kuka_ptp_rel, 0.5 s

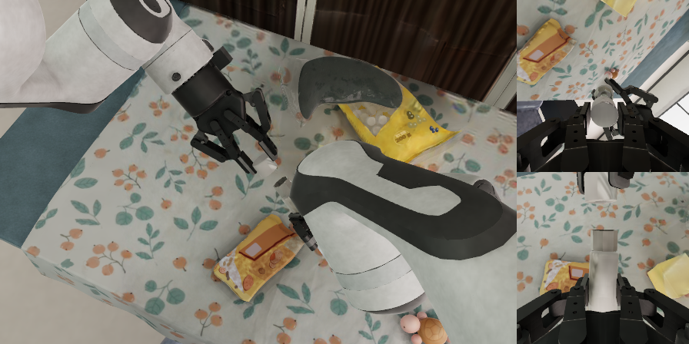R joints -64 15 91 -147 56 165 -147, 444 11 167, 16 57 -81, 96 -27 0, 27. L joints 4 8 0 -127 -51 104 -45, 471 105 231, -21 -77 -60, 59 -59 55, 31. Camera 123 -48 865, 45 19 -87, 40 -92 0

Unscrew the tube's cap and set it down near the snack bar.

R: GRIP(0.2)
L: PTP_REL {A1 0.12, A2 0.13, A3 -0.09, A4 0.12, A5 -0.01, A6 -0.12, A7 0.00}
L: GRIP(0.0)
